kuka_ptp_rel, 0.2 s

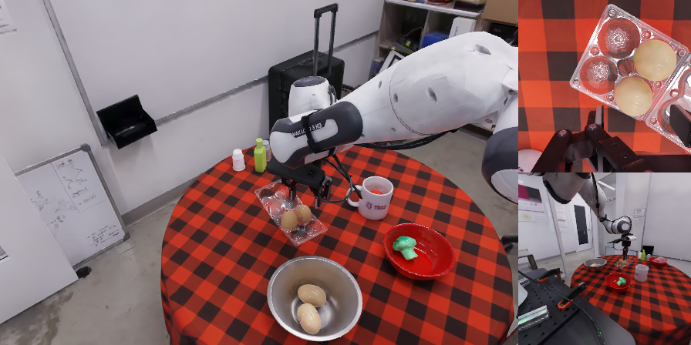R joints 17 68 -29 -71 35 129 56, 731 -38 88, -3 0 -100, 96 26 -2, 66. Camera 302 505 750, 58 -51 -63, -69 -72 -4

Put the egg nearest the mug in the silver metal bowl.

PTP_REL {A1 -0.64, A2 1.97, A3 0.57, A4 1.63, A5 0.02, A6 0.67, A7 0.30}
GRIP(66.0)
